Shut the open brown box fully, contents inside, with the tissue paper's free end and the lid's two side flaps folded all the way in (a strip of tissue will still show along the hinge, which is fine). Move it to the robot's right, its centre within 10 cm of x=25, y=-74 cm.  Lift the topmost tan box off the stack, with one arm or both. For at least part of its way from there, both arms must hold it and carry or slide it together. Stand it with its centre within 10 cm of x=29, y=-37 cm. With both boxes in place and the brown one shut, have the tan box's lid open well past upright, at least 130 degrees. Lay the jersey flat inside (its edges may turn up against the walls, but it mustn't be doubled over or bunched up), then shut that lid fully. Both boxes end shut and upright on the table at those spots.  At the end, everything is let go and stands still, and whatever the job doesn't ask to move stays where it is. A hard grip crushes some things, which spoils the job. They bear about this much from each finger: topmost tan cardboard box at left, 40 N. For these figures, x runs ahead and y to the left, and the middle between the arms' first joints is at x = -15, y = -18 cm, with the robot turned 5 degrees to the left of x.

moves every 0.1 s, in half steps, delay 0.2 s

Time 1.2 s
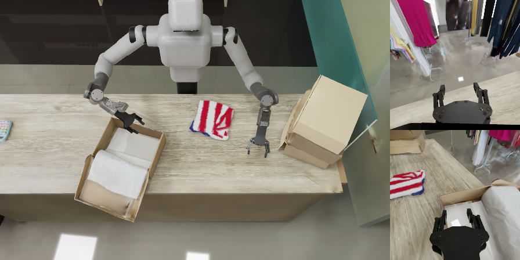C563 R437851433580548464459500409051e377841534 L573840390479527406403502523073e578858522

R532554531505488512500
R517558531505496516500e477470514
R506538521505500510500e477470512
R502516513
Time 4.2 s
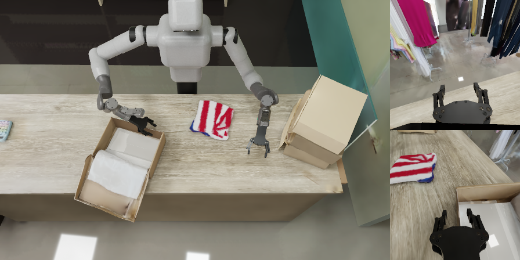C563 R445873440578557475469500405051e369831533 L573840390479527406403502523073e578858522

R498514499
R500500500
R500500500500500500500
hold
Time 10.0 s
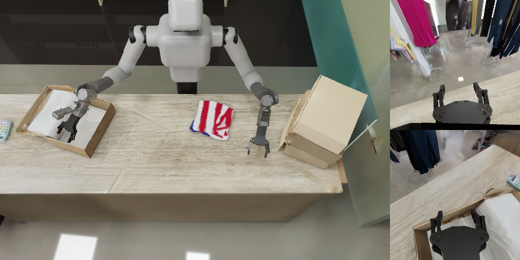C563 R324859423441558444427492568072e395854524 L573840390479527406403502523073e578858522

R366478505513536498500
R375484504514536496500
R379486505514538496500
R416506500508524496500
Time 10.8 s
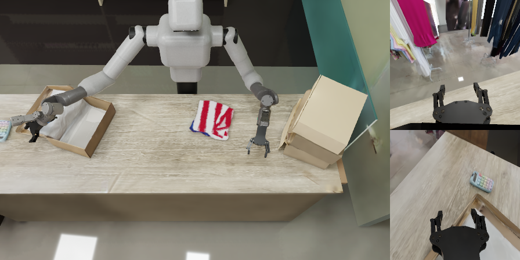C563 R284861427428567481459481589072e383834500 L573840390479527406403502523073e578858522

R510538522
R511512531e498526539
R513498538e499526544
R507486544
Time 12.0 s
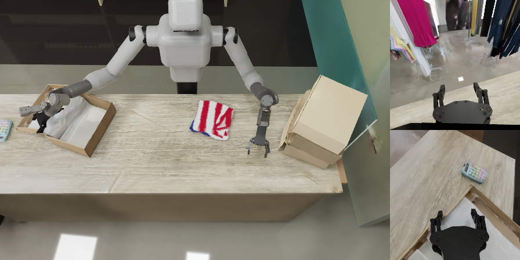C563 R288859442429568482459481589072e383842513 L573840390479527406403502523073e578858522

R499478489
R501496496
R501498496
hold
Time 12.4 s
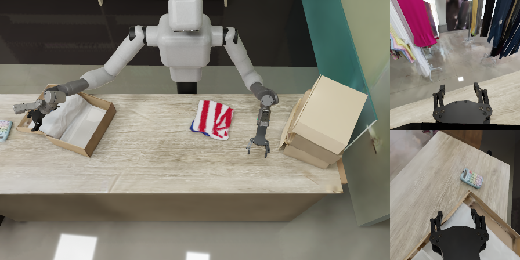C563 R287853440428567481459481589072e381839511 L573840390479527406403502523073e578858522

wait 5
R520500557491490501460 L500500500500500500460
R540502611480482502460 L500500500500500500460
R537502655481482507460 L500500500500500500460
R543510654482480505460e538518722 L500500500500500500460
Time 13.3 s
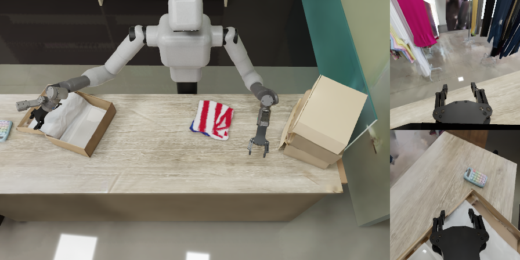C563 R292853448430565470452489587040e382842526 L573840390479527406403502523041e578858522

R540508656482480505472e553482729 L500500500500500500471
R539506660484480505489 L500500500500500500488
R539506661484482505500
R541506660484482505500
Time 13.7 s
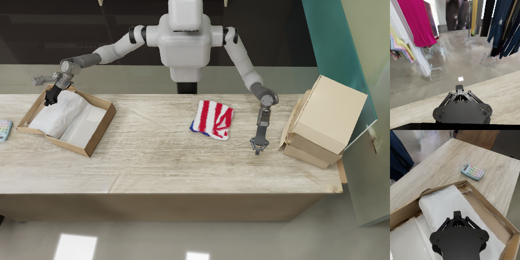C563 R302854475437557447438504578000e393843566 L573840390479527406403502523000e578858522

R542508658484482503500
R542510656482482503500
R530526629485490501500
R521542603485496500500
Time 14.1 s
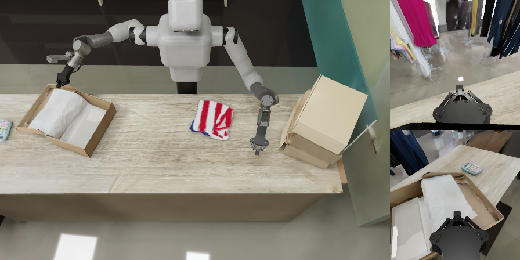C563 R313854503446544428425514565000e413833592 L573840390479527406403502523000e578858522

R515558553486498498500
R505576531487504496500
R503568503486504498500
R499558496490504497500
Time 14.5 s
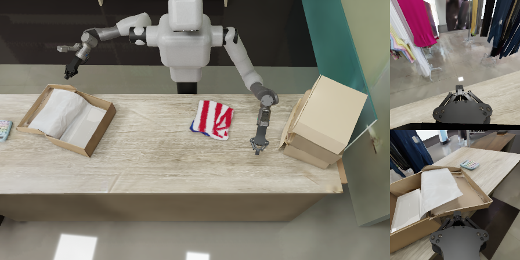C563 R315864517447537424424521562000e425831596 L573840390479527406403502523000e578858522

R492528472494502498500
R486508458
R485496449
R484496451
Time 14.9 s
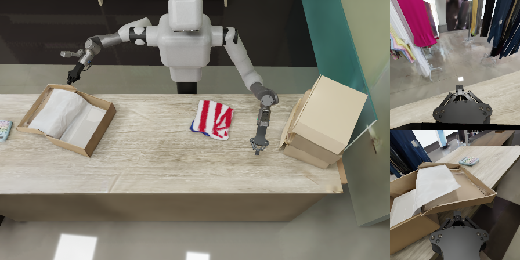C563 R314872513445534423426524563000e424836593 L573840390479527406403502523000e578858522

R490502465e475500494
R493512481e482496498
R503534518
R507546542
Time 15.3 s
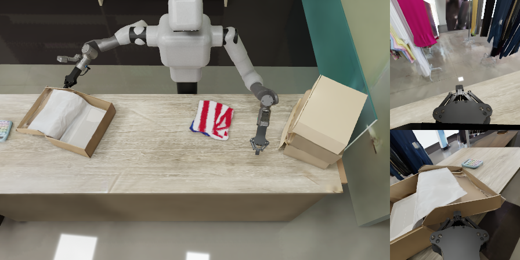C563 R311873506446534423426525563000e420838590 L573840390479527406403502523000e578858522

R500564534492502499500
R491568510483504501500
R484554472485502500500
R477532446492502499500
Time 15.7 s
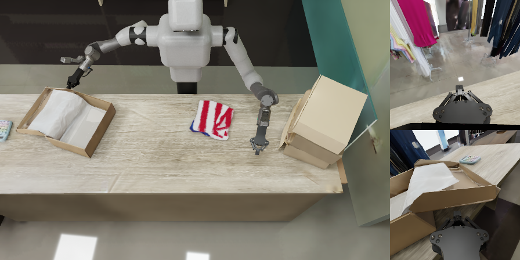C563 R311883511445528421426528562000e419840588 L573840390479527406403502523000e578858522

R472506430
R473500428
R463468450506494513500 L512500516498496499500
R454442475515490526500 L523502533498490499500
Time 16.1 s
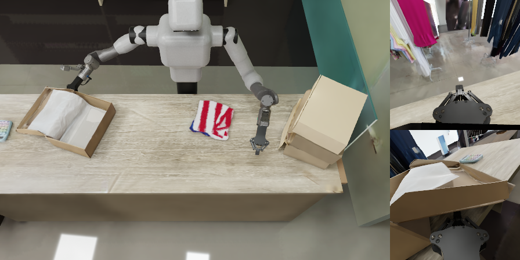C563 R306887499444526421427530562000e414845582 L573840390479527406403502523000e577859524

R450422499521490540500 L544506565496482501500
R458414507521488551500 L560508588496476501500
R474408509522484555500 L569510600494474500500e466514605
R484406505523482558500 L569508600494474500500e461508603
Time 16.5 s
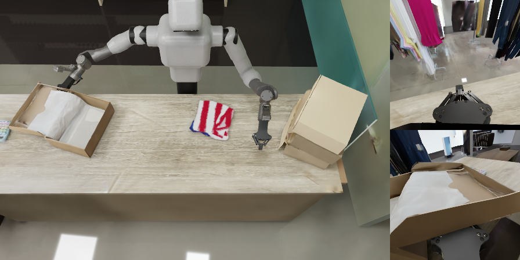C563 R298874496444521420418501557000e406842582 L581840402490525404401502511000e574861534

R495404503523480560500 L568512602496472499500
R504404499521480559500 L568510602496472499500
R519406493522476557500 L569510600494474500500
R531406489521472553500 L571510600494474500500
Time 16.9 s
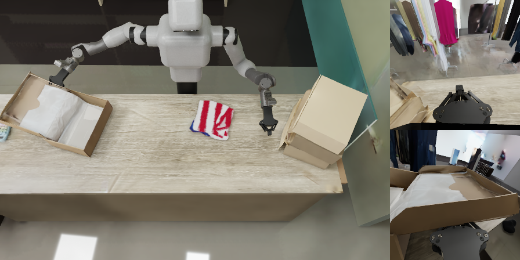C563 R297856497449512415420458542000e402835586 L595841422508520402400503492000e564862553

R545412485520472550500e497474516 L568510602496472501500
R552418481518472548500e500480515 L568508602496472499500
R566430477514470542500 L567508599494474498500
R573442475512468540500 L569510600494474500500e453464567
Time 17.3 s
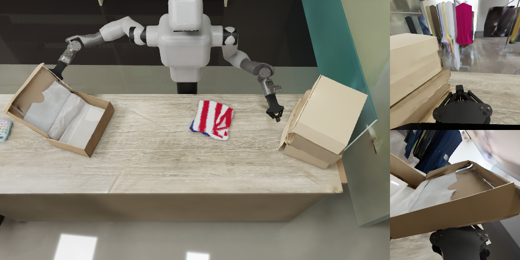C563 R306839493464508407435426519000e401829590 L609842442527515405404503473000e552860567

R583460472511470537500 L571510598496472501500e465460564
R585472471509472532500 L574512597498472499500
R589486470506472527500 L587508570496474499500
R590494468504474527500 L605506546496474501500e529500501
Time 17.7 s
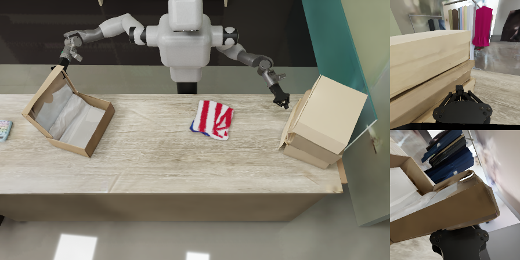C563 R322830487483508402455411500000e402827592 L623843461544510411410501456000e544855577

R554498482500486515500e514518496 L567500519496484501500e533498502
R517498493e506514496 L520500504
hold
hold
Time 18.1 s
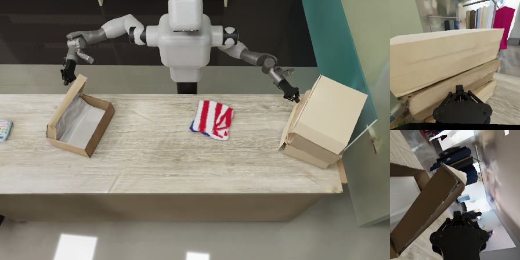C563 R333830483493508401465406495000e404828592 L637844467554509416416500446000e545854578

hold
hold
hold
hold
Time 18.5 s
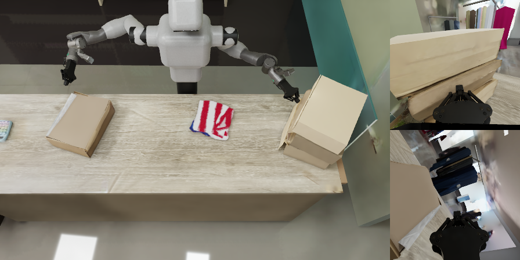C563 R333830483493508401465406495000e403828592 L636844466554509416416500446000e546854578

R507504477507492485540 L510498489
R515508452513486473540 L520498477
R520516439518482470536 L522496476
R519518441518482470516 L523498480e544494499
R519518441516484469505 L516500488e535488509
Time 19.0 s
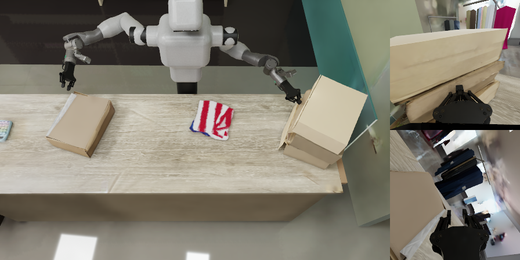C563 R336830475503515401452414486040e396823590 L640844463554509416416500446000e550855577

R519518441516484469500 L506502494
R519518441516484469500 L503488499
R517516440516484469500e443486448 L501474498
R518516443516484469500e446490441 L501456498494502494500
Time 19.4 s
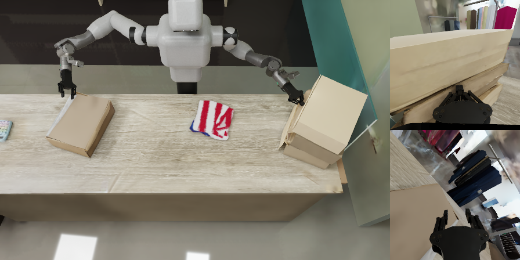C563 R339833463518523404436429471045e383816583 L642843462554509416416499446000e555854577

R517510440514484471500 L501448498487502489500e505496504
R519512441514484469500 L503444499480500485500
R521514442514484469500 L503444499476500484500
R530516447516484469500 L501446498478506489500
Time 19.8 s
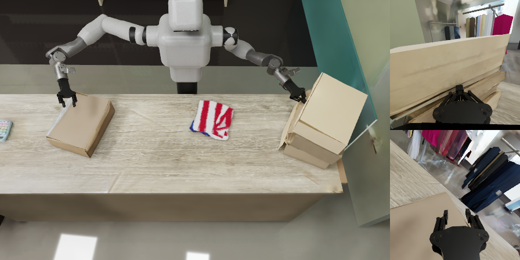C563 R343835452535526410426449456045e372813571 L642833461554498416416501446000e556854576

R538518453515484471500 L500444500484512491500
R551518460511490480500 L504436501491522495500e543482510
R560520465506498487500 L506434502499530497500e562472516
R578520474504500489500 L508436507501532496500
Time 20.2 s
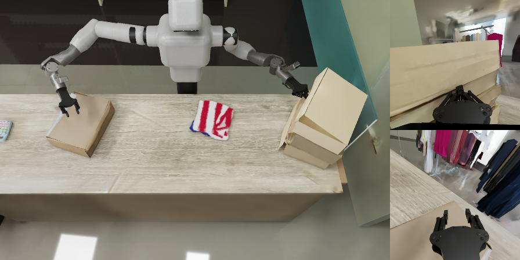C563 R351838442548526416423468445045e366810562 L641821460544484412411498455000e560853576

R588522482506500489500 L510436509501532498500
R593524486506500489500 L522450522501526498500
R595522486506500489500 L535458536501520498500
R595524486506500489500 L540478546504524499500
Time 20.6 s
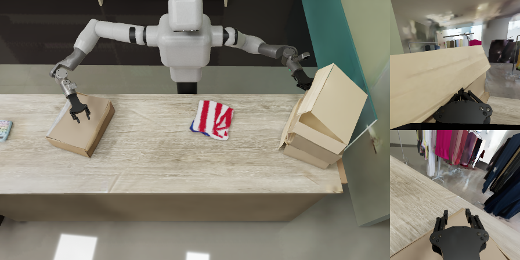C563 R367841437549524416420475446045e367811563 L642809462522483404402500478000e572847578

R595524486506500489500 L535488549504532499500
R595524486506500489500e509520505 L534498545506536500500
R597524487506498489500e508524501 L530500537508538501500
R595516484504500489500 L524502518520528498500
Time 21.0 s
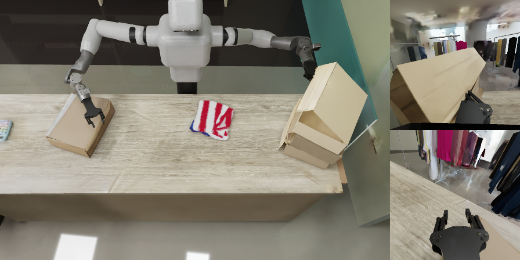C563 R385846433550524417418482446045e368813564 L647806471498486401400500502000e584837578

R595518484503500490500 L518504504528520497500
R597520485505498491500 L509508499535510495500
R597520485506498489500 L509512499540502492500
R597518485504500489500e496518473 L502512501543500491500e524414518
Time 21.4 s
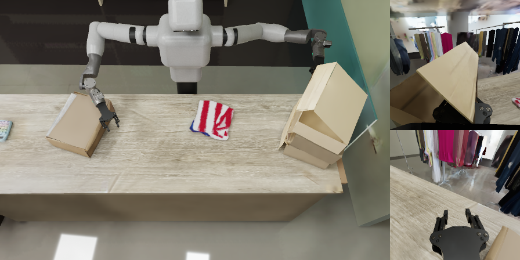C563 R403850429551523417416489446045e368816563 L651807473482505402402500518000e595824577

R597520487506500489500e497522470 L498510499545500491500e523412514
R595516493504498489500 L497512501533500494500
R591516498503498490500 L498504499518502495500
R584518508501502492500 L500502500507502498500
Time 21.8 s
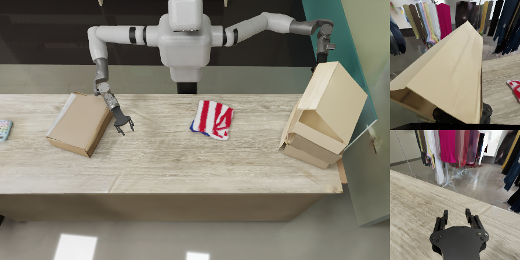C563 R421853426551521417415497447045e368819558 L651810473483532407402500518000e599811579

R581516517497504495500
R577514529496506494500
R573512536496506494500e532544525
R569514539496506494500e537546529
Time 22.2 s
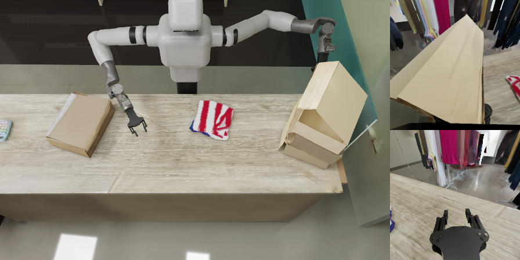C563 R436857429549518415413499450045e370824556 L651810473483535408402500518000e600809579

R567516538496508494500
R543508524497504495500
R518502510
hold
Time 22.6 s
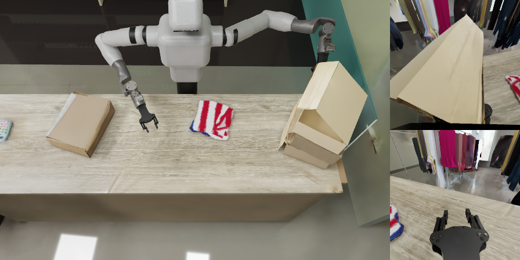C563 R448860436546514412411499454045e375831560 L651810473483535408402500519000e600809579

hold
hold
L502502501506498500540
L502504501513498498540
L500506500515500499536
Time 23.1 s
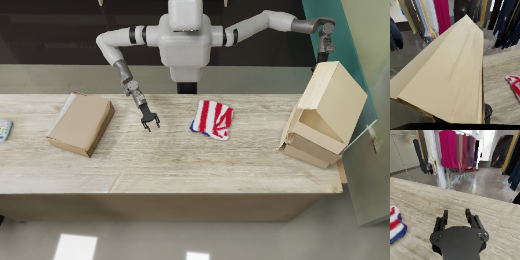C563 R448859436546514412411500454045e375831560 L651810473483537409402500518009e601808578

L498506499513500498516
L502512501513500498500
L500516500513500498500e507500490
L500520500513500498500e506506489
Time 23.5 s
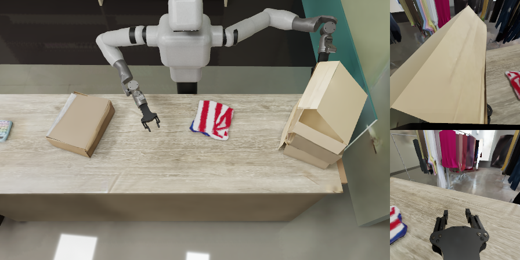C563 R448859436546514412411500454045e375831560 L651811473484546413402500518045e602805578

L499516497509500499500
L499518497
L498524499504500499500
L497526501
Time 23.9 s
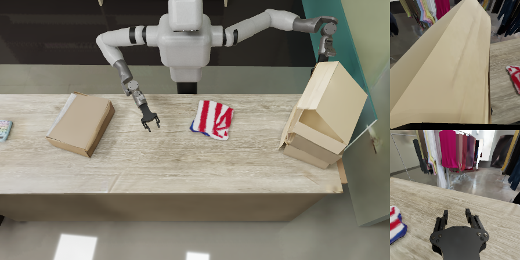C563 R448859436546514412411500454045e375831560 L652815473485552416402500518045e603805576

L499526502504500499500
L499516502
L500508500
hold
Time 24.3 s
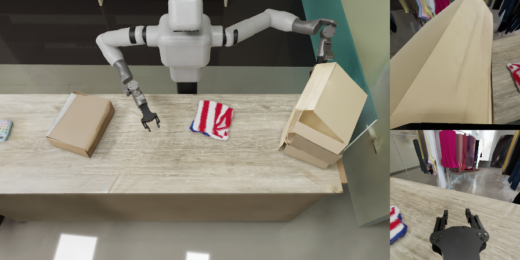C563 R448859436546514412411500454045e375831560 L652819473485554417402500518045e602805577

hold
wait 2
L500500500500500500495
L500500500500500500495
L500500500500500500490
